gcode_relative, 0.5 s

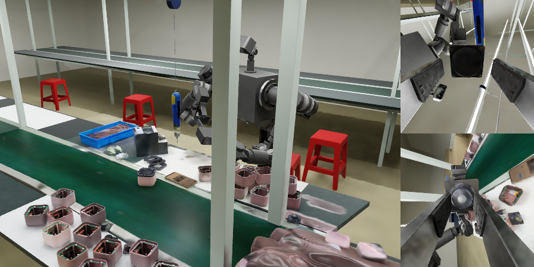R 358 55 311, 40 84 -36, 5 -41 -91, 29. L 376 100 296, -22 -93 30, 97 -16 21, 67. Camera 1340 1479 853, -53 -78 -34, -83 56 0

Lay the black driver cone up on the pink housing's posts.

T1 G91 G1 X-0.3 Y0.2 Z0.2 A0.0 B0.0 C0.0 S14.7
T2 G91 G1 X-0.2 Y-3.0 Z1.9 A0.0 B0.0 C0.0 S66.3
